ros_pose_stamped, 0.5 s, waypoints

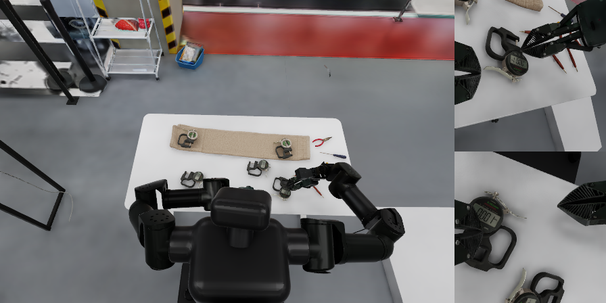R 383 -274 44, 3 51 -86, 97 17 14, 0. L 319 -147 63, 24 -71 -66, -94 0 -35, 0. Camera -153 37 1304, 50 0 -86, 2 -100 1
right_pose: {position: {x: 0.3827, y: -0.2738, z: 0.0435}, orientation: {x: -0.605, y: -0.750, z: -0.217, w: 0.154}}
right_gripper: {position: 0.0000}
left_pose: {position: {x: 0.3193, y: -0.1474, z: 0.0630}, orientation: {x: 0.595, y: -0.691, z: 0.381, w: 0.152}}
left_gripper: {position: 0.0000}

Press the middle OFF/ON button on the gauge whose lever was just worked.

right_pose: {position: {x: 0.3807, y: -0.2738, z: 0.0355}, orientation: {x: -0.604, y: -0.751, z: -0.219, w: 0.155}}
left_pose: {position: {x: 0.3193, y: -0.1475, z: 0.0631}, orientation: {x: 0.595, y: -0.691, z: 0.381, w: 0.151}}
